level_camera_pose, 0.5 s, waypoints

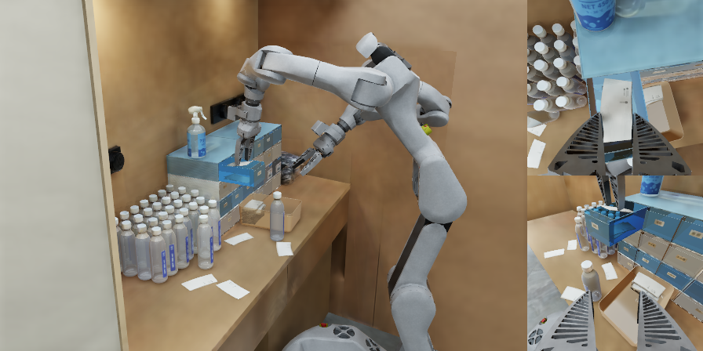R 148 729 2078, -71 65 -27, -35 0 94, 77. L -83 656 1984, -17 97 16, 56 -4 82, 51. Camera 991, 0 34 94, 100 0 0
R537682769429565473465500594077 L479664746483597516556496582051

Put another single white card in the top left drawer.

R537682769429565473465500594076 L480672747484597517556495583066
